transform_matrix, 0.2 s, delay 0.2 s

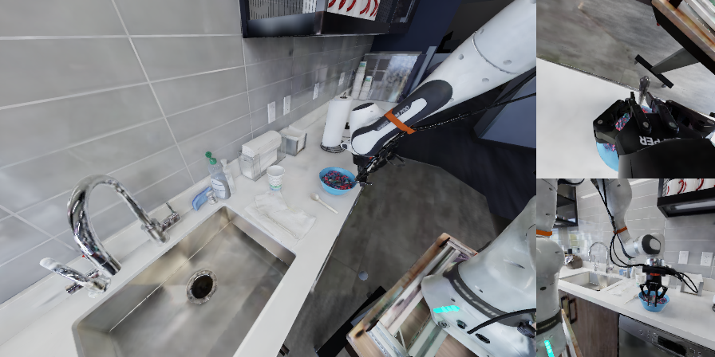R 419 -142 78, -24 -18 -95, -63 78 1, 31. Camera 158 511 596, 66 -38 -65, -52 -85 -3
matrix: -0.742 -0.628 -0.236 0.419 -0.601 0.778 -0.183 -0.142 0.299 0.007 -0.954 0.078; gripper: 0.031

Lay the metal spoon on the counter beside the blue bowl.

matrix: -0.740 -0.630 -0.233 0.419 -0.603 0.776 -0.183 -0.140 0.296 0.005 -0.955 0.080; gripper: 0.030
